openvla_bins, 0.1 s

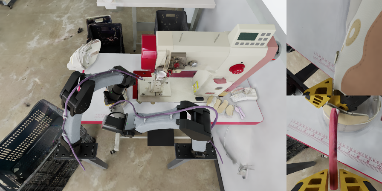R -125 127 824, -30 -9 95, 89 -39 24, 10. L -195 47 891, -47 56 69, 80 -6 59, 10. Camera 862, 2 -50 -86

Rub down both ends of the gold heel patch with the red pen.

131 127 128 128 128 128 0 128 128 128 128 128 128 0
